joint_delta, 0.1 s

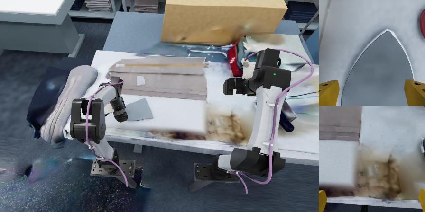R joints -12 78 98 -82 -5 -12, 282 -298 316, 47 -1 -88, 1 -100 2, 93. L joints 0 96 58 -50 0 -113, 284 248 48, 3 -1 -100, 92 39 3, 67. Camera -164 12 926, 50 3 -87, 5 -100 0

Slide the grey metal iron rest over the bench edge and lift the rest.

L514531511499500528526
